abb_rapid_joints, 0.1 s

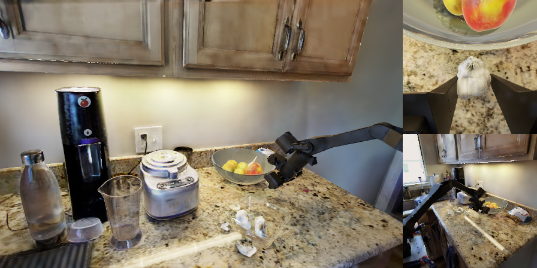R joints 13 146 114 -30 -2 -3, 573 137 59, 45 13 -88, 28 -96 -1, 41. Camera 20 698 502, 88 -36 -31, -36 -93 5
MoveAbsJ [12.9,145.8,114.0,-30.2,-1.9,-2.7], vmax, fine, tool0;
g_MoveTo 41.4;

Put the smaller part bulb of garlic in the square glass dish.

MoveAbsJ [13.1,142.9,112.1,-30.9,-1.6,-2.3], vmax, fine, tool0;
g_MoveTo 35.5;
